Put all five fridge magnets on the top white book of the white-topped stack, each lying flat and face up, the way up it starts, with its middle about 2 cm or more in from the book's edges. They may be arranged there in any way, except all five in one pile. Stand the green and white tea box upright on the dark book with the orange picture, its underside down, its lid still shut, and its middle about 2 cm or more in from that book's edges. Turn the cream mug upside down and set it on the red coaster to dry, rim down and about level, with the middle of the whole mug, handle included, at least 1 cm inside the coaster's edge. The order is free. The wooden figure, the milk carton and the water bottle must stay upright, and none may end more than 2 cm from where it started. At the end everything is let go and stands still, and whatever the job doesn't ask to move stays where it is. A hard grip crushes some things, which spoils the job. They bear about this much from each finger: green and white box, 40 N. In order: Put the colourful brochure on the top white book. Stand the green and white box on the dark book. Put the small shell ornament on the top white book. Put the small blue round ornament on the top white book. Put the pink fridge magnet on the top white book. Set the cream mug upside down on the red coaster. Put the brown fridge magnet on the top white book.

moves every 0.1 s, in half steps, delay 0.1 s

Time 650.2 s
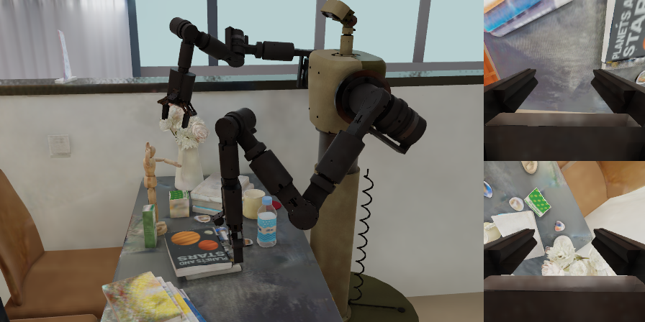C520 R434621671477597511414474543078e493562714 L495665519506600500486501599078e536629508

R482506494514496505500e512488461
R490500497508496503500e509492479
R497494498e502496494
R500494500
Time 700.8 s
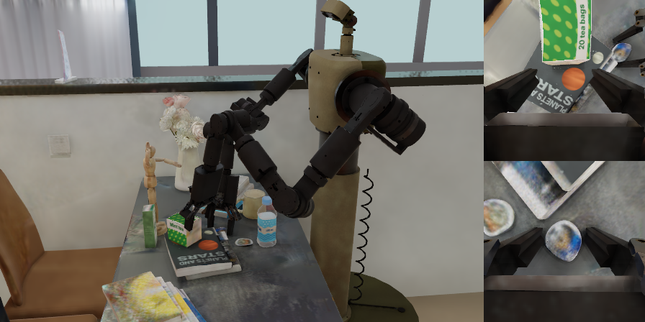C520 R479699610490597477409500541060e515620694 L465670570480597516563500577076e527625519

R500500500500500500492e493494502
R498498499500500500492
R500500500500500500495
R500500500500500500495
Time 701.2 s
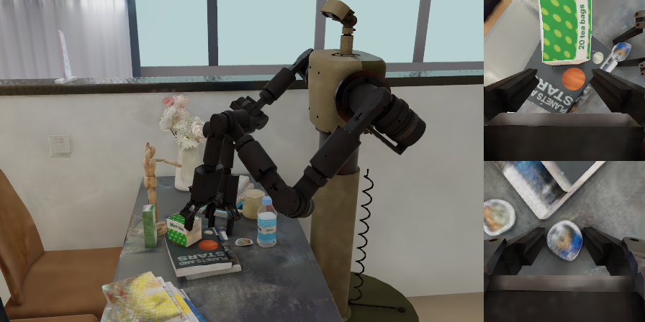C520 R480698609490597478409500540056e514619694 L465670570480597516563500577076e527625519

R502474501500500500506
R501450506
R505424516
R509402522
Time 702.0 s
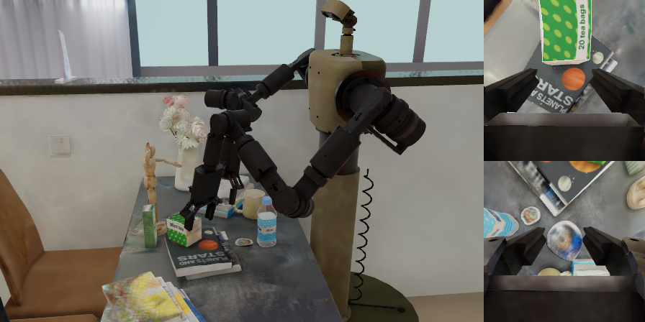C520 R482671615490597477409500541056e508613698 L465670570480597516563500577076e527625519

Re492492507
hold
hold
hold
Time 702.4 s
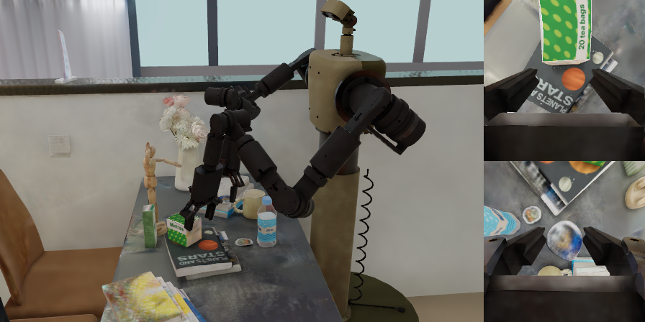C520 R482670615491597478408500540056e506611698 L465670570480597516563500577076e527625519

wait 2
R498498499499502502500e498498503
R486490495497502508500e490490510
R474482491495502514500e480478520
R467474490493504520500e473466529
R466470492490504523500e465454539
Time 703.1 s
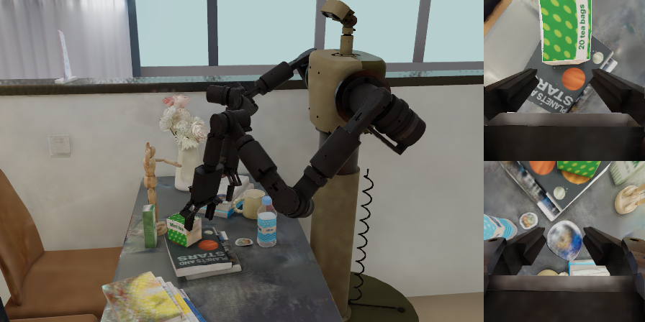C520 R478667614481595474410494543056e503606703 L465670570480597516563500577076e527625519

R470474497489502522500e462442547
R477482507488502519500e462432554
R486492525490504513500e464422558
R492504547493506510500e468412561
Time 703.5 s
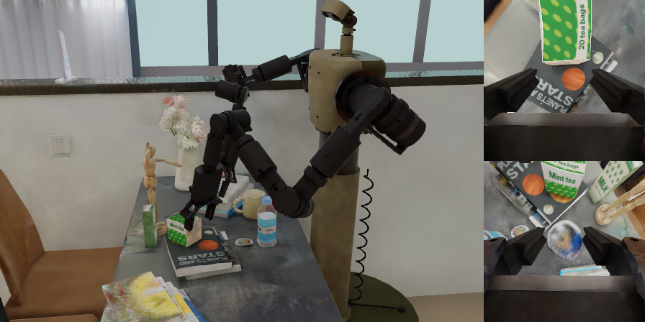C520 R473663615468589467413486547056e495592713 L465670570480597516563500577076e527625519

R496512568495510504500e476404565
R500524593498514496500e483400565
R501530611500520490500e493402565
R502534627502526487500e502406564
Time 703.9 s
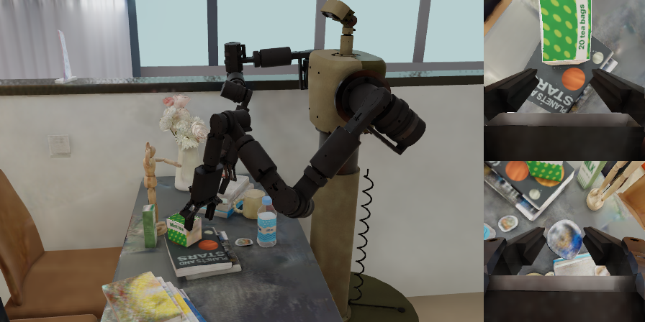C520 R473668633466589469419489557056e491572727 L465670570480597516563500577076e527625519

R505526629501530486500e510410560
R507520626501532486500e515418556
R507516616500532487500e518430549
R505508599500528490500e520442540
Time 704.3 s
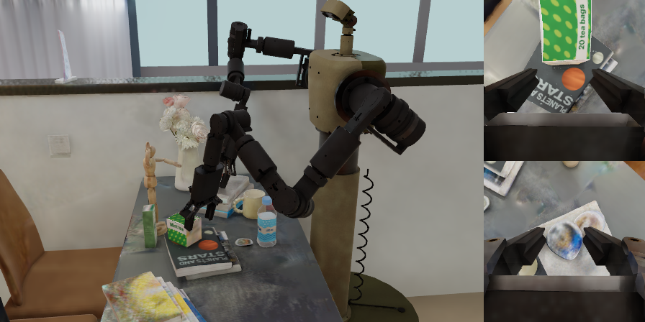C520 R474673659469592476433497574056e493556738 L465670570480597516563500577076e527625519

R504506574500522490500e515460529
R504502541499512494500e509476517
R504500515e505492506
R502502504
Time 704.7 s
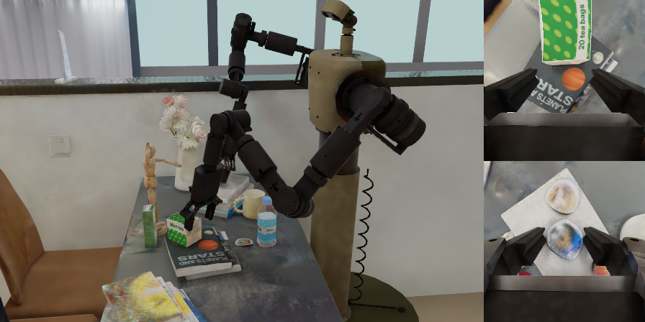C520 R475673669471593479441499580056e495549743 L465670570480597516563500577076e527625519

hold
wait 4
R502508501
R502516501
R500520500
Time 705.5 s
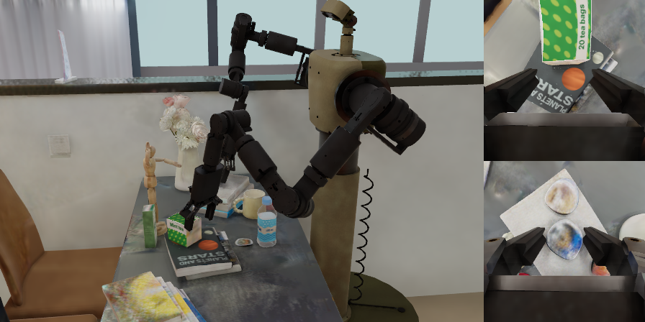C520 R475674670470593479441500581056e495550743 L465670570480597516563500577076e527625519

R500520500
R500510500
R500502500500500500514
R500500500500502500512
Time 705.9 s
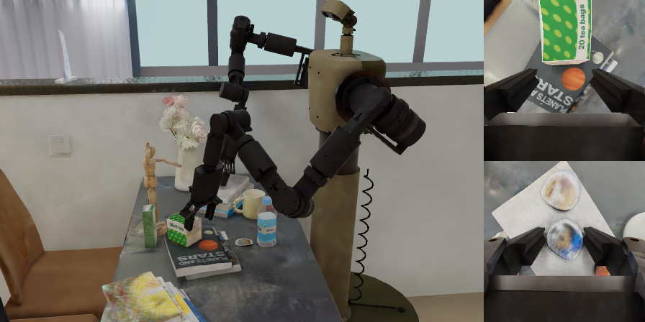C520 R475677670470593479441500581058e495551742 L465670570480597516563500577076e527625519

R502500501500500500509
hold
hold
hold
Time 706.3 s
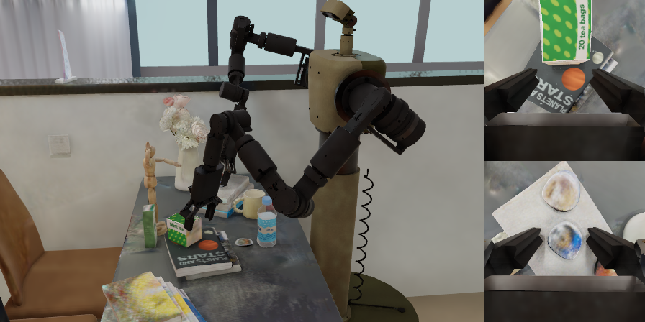C520 R475677670470593479441500581066e495550743 L465670570480597516563500577076e527625519

hold
R502480501500500500495
R503458502500500500495
R505458504500500500492
R502466504500502500492
R503484502500502500492
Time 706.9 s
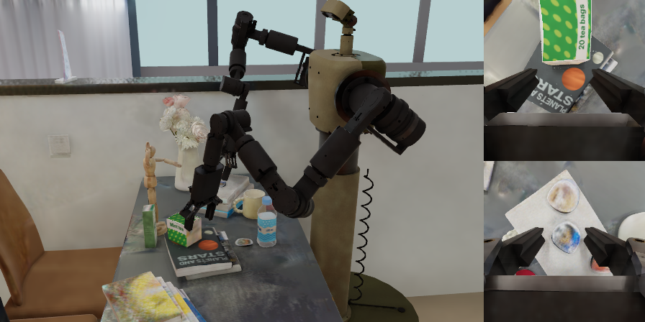C520 R476670670471593479441500581056e497547744 L465670570480597516563500577076e527625519

R500496500500500500493
hold
hold
hold
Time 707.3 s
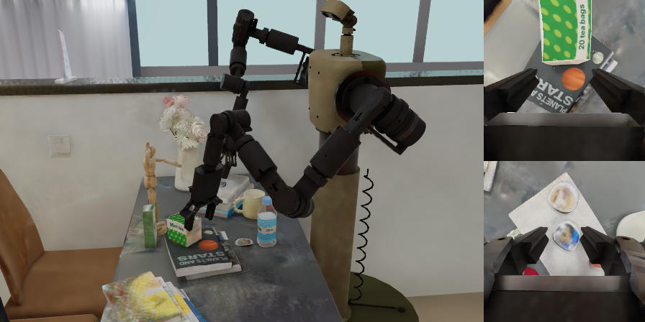C520 R477669670471593479441500581049e497545744 L465670570480597516563500577076e527625519

hold
R499500502502492504500e502494497
R492504507506474515500e506476485
R488506516512454524500e514456468
R491506528521434529500e522438454
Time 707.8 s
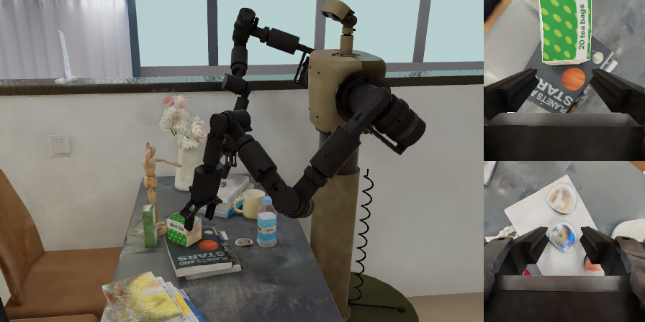C520 R475670672466591478428490569049e499540740 L465670570480597516563500577076e527625519

R499506544527422528500e531430446
R512504564530420523500e539426442
R521500584535424517500e546430442
R526498595536432509500e546440447
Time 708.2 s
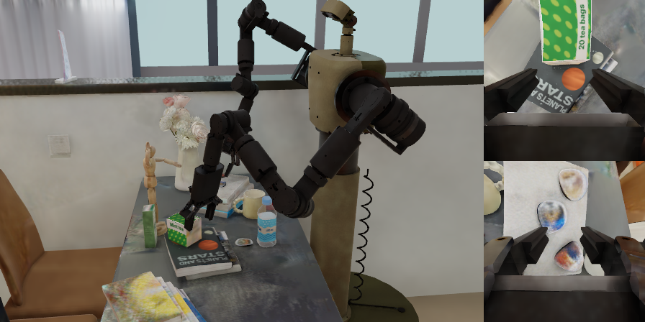C520 R477671685464590477407466512049e506527730 L465670570480597516563500577076e527625519

R523494585530450503500e540454457
R514494558519470502500e527472475
R505496524507490500500e510490490
hold
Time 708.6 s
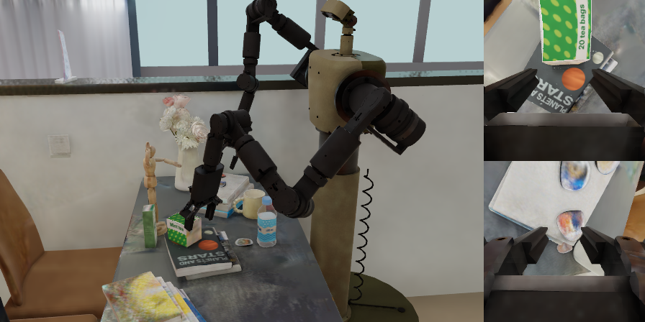C520 R481670698468593482408465482049e512519723 L465670570480597516563500577076e527625519

hold
hold
hold
R487520538504508501500e481518521
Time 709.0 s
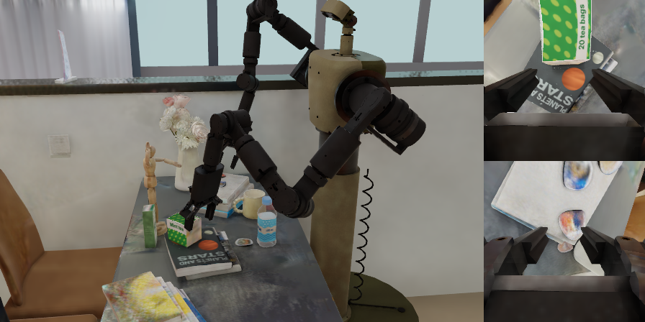C520 R481670698468593482408465483049e510521725 L465670570480597516563500577076e527625519

R464558616513520500500e450552555
R470566638516522499500e450558560
R491534571508512499500e477530530
R502508514
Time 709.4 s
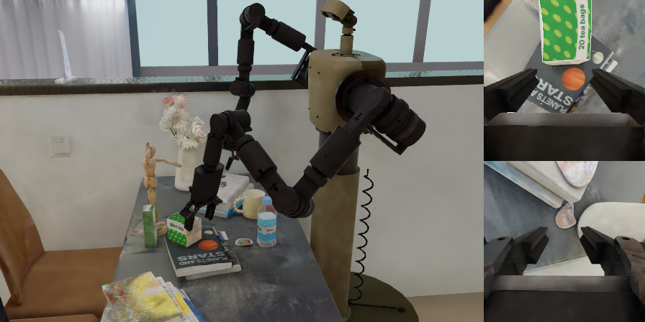C520 R476680719467594494406466490049e505527732 L465670570480597516563500577076e527625519

hold
hold
hold
R494510495497496500495
R489520492497492500495
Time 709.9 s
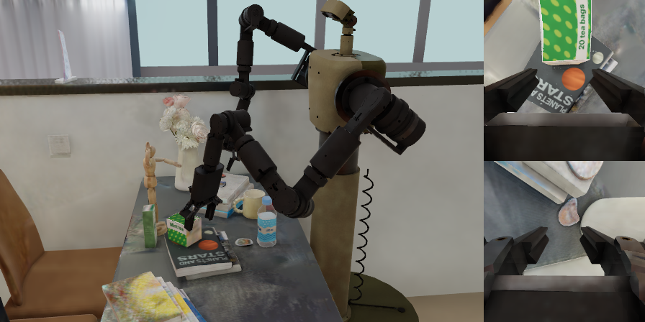C520 R475680719466594494407466490048e504528733 L465670570480597516563500577076e527625519

R494514495498496499492
R495514494498496499492
R490520490498494499492
R495514494498496499492
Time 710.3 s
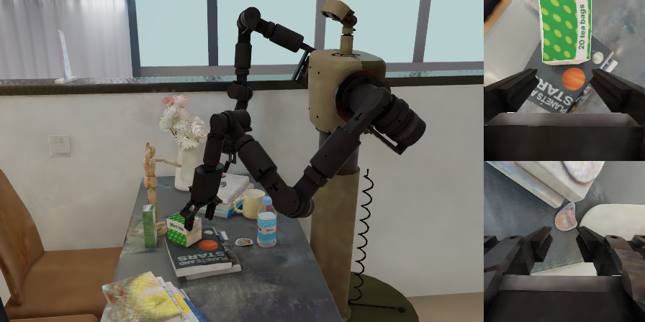C520 R473684716467594490407466486034e502532735 L465670570480597516563500577076e527625519

R495512496498496499492e493514512
R490516493500496500492
R492514491499498502492
R493512492498498499492
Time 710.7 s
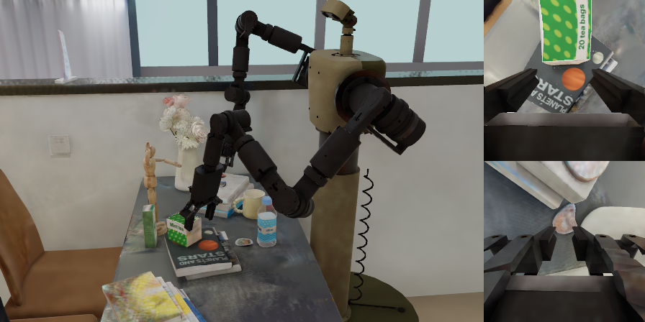C520 R472687715468594488407466484023e500535736 L465670570480597516563500577076e527625519

R493512492498498499492
R494510495500500500492
R495508494500500500494
R494508495500500500495
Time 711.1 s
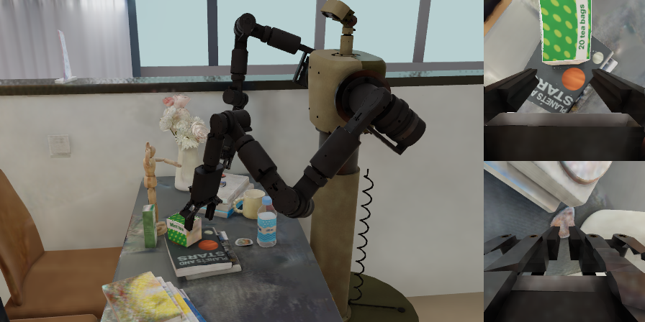C520 R470689714468594488407466484009e499537735 L465670570480597516563500577076e527625519

R496508495
R496506495
R495506496
R497506498
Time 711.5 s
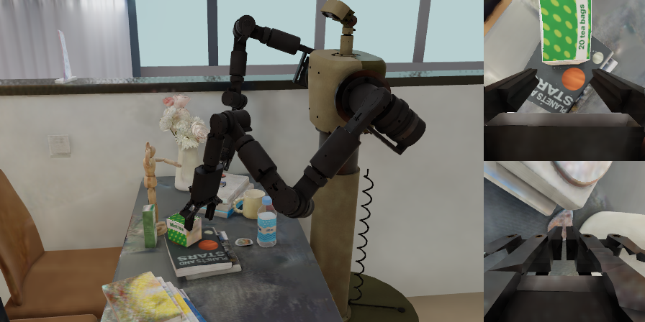C520 R468690713468594488407466483005e498539734 L465670570480597516563500577076e527625519

R498506496
R498504496
R498502499500500500495
R498504499500500500495
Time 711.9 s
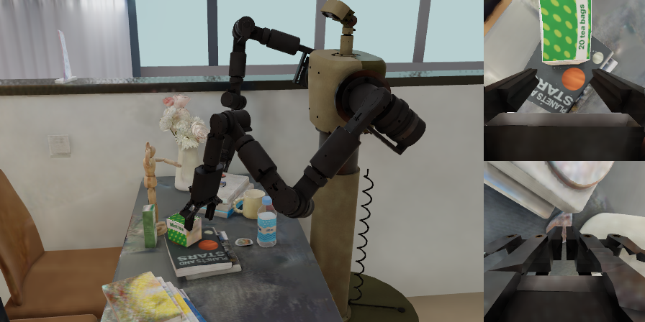C520 R468691712468594488407466483000e498540733 L465670570480597516563500577076e527625519

R497504498
R498504496
R497502498
R498502499500500500506
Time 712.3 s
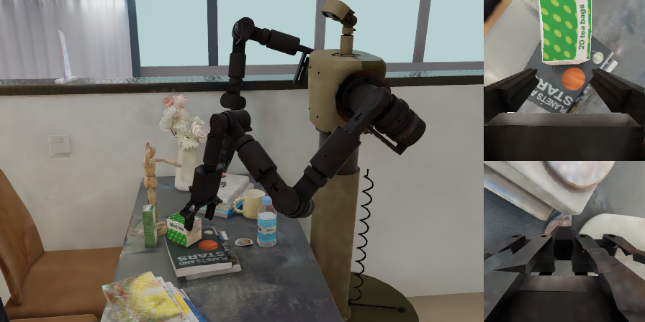C520 R467692711468594488408466483000e497540733 L465670570480597516563500577076e527625519

R498504499
R498504499
R498504496
R498504496
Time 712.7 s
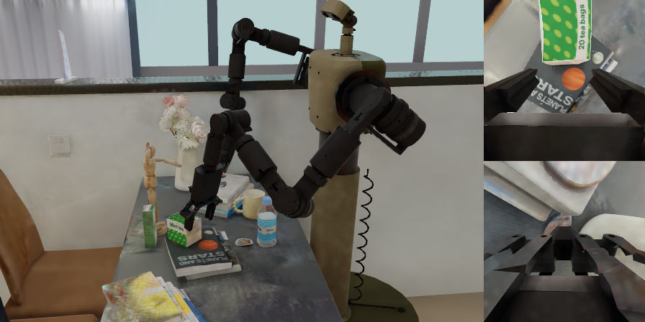C520 R467692711468594488408466483000e497541732 L465670570480597516563500577076e527625519

R498504499
R498502499
hold
hold
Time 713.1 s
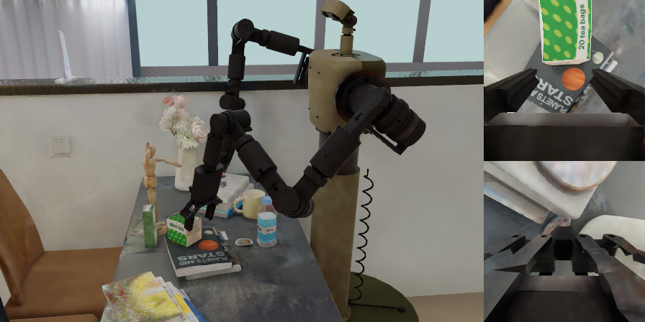C520 R466693710467594488408466483000e497542732 L465670570480597516563500577076e527625519

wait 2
R500502500
R500504500
R500504500
R500506500
R500506500
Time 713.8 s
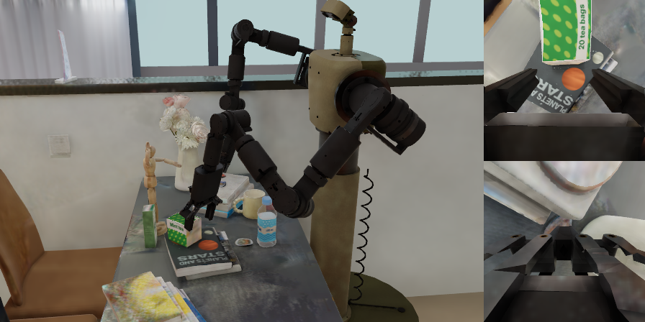C520 R467694710468594488407466483000e496542732 L465670570480597516563500577076e527625519

R500504500
R500504500
R500506500
R500506500
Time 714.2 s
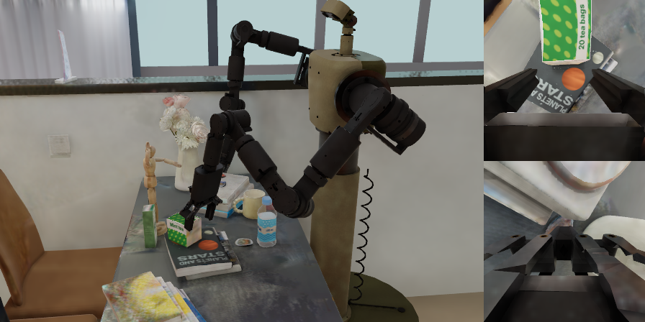C520 R467695710468594488407466483000e496543732 L465670570480597516563500577076e527625519

R500504500
R500504500
R500500500
R500500500
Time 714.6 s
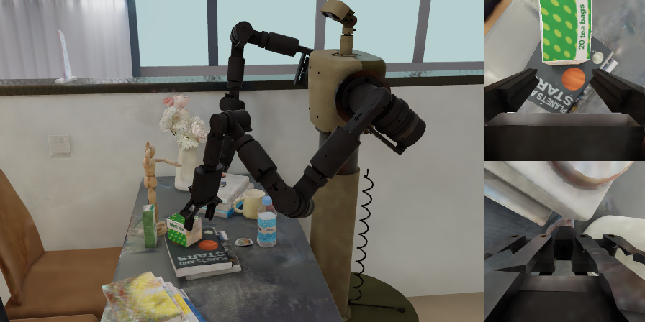C520 R467695710468594488407466483000e496544733 L465670570480597516563500577076e527625519

R500500500
R502496501
R502496501
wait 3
R511500506
R520500513
R521500516
R519502515
R510502510
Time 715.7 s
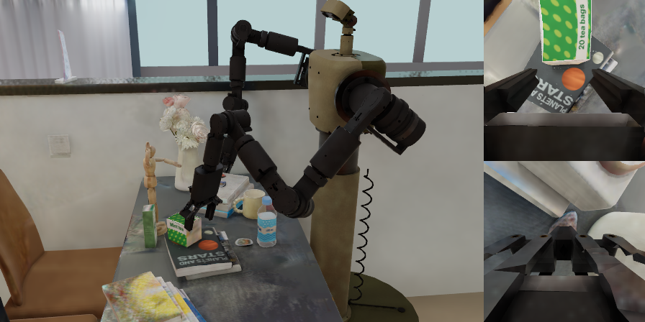C520 R471695713468594488407466483000e496544737 L465670570480597516563500577076e527625519

R510502510
R514502511
R514504508
R511502508
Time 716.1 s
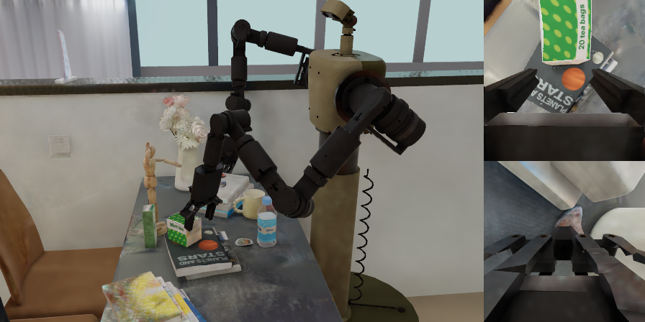C520 R473695715467594488408465483000e496545741 L465670570480597516563500577076e527625519

R511500508
R511500508
R510500507
R508502506
